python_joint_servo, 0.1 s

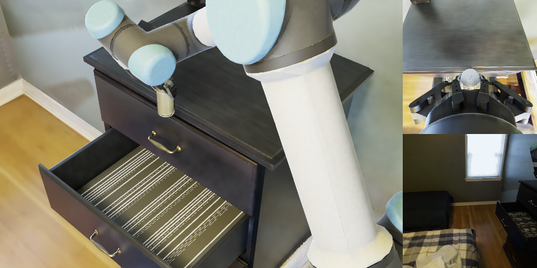R joints -188 -58 96 -133 -119 79, 647 -83 91, 0 -50 -87, -100 -2 1, 42. Camera -62 564 818, 50 -55 -67, -74 -67 0
arm.servo_j([-3.289, -1.011, 1.677, -2.325, -2.084, 1.381])
arm.gripper.move(0.042)

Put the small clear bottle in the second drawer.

arm.servo_j([-3.209, -1.124, 1.865, -2.361, -2.090, 1.472])
arm.gripper.move(0.024)
